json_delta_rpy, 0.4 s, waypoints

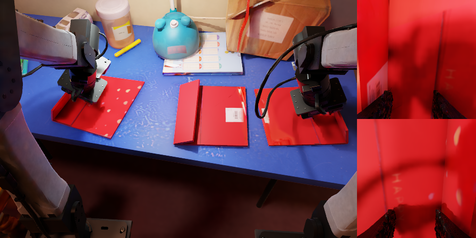R 324 -308 25, 16 -46 -87, 4 -88 47, 39. L 363 318 19, 30 40 -87, -20 -86 -46, 39. Camera -84 -1 558, 57 7 -82, 7 -100 -4

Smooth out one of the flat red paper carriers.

{"right": {"position": {"x": 8.7, "y": -17.1, "z": -2.3}, "rotation": {"roll": 10.2, "pitch": -1.0, "yaw": 1.2}, "grip": 0.86}, "left": {"position": {"x": -4.0, "y": 13.2, "z": -3.2}, "rotation": {"roll": -9.2, "pitch": 4.9, "yaw": -2.5}, "grip": 0.86}}
